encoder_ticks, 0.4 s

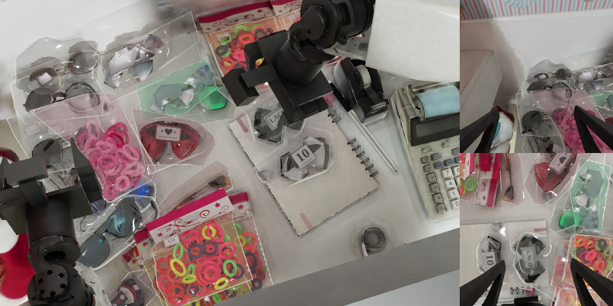R joints -52 -50 79 109 -6 -38 57, 455 -72 111, -5 35 -94, 98 20 2, 79. L joints -29 -9 9 -126 -11 25 15, 452 254 145, 94 1 -34, -1 -100 -4, 89. Camera 163 75 982, 25 -8 -96, -29 -96 0
1452,1478,2947,3290,1975,1615,2702,79,1719,1947,2152,613,1927,2331,2217,89

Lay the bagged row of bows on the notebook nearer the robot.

1520,1539,2894,3324,1825,1432,2492,80,1721,1946,2149,613,1925,2333,2215,89
